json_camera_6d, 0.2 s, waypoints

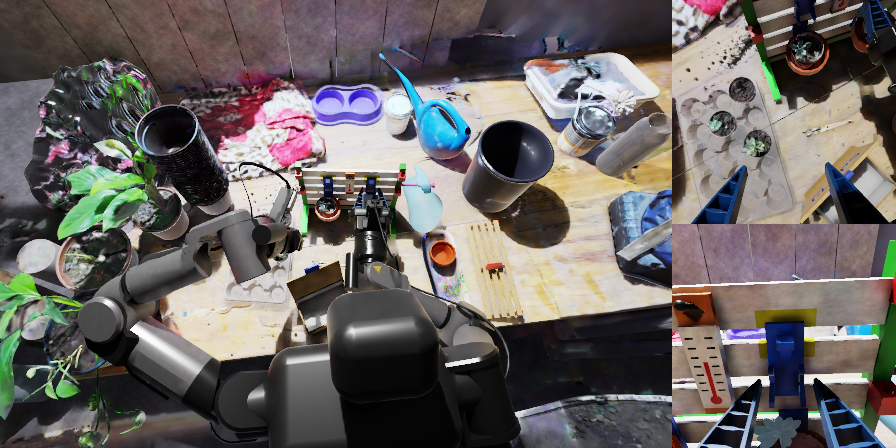R 102 -95 1102, 4 -87 49, 100 3 -2, 43. L -123 27 935, 15 -7 99, 95 28 -13, 60. Camera 1137, -2 -39 -92
{"right": {"position": [0.102, -0.095, 1.102], "rotation": [-0.001, -0.487, -0.873, 0.999, 0.031, -0.019], "gripper": 0.043}, "left": {"position": [-0.123, 0.027, 0.935], "rotation": [0.269, -0.957, -0.106, 0.951, 0.281, -0.130], "gripper": 0.060}}

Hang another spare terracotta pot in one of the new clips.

{"right": {"position": [0.101, -0.069, 1.087], "rotation": [-0.008, -0.486, -0.874, 0.999, 0.024, -0.023], "gripper": 0.044}, "left": {"position": [-0.123, 0.027, 0.935], "rotation": [0.270, -0.957, -0.108, 0.949, 0.283, -0.137], "gripper": 0.060}}
